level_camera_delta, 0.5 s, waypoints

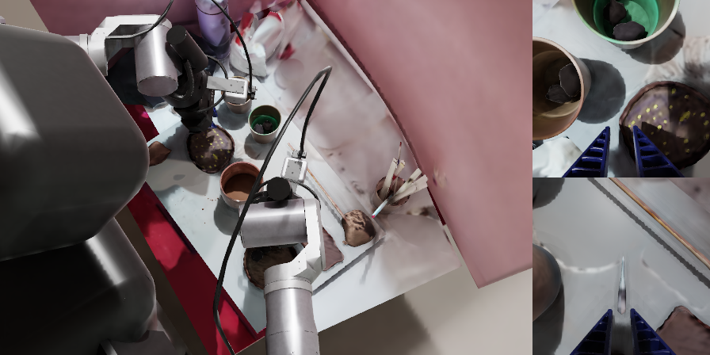R 57 1158 297, 8 93 36, 98 0 -21, 18. L -94 1154 491, 33 95 -2, -6 0 -100, 23. Camera 1208, 1 95 30, 100 -1 0

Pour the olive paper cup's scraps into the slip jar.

R503476406511529496505 L506437500508468441557
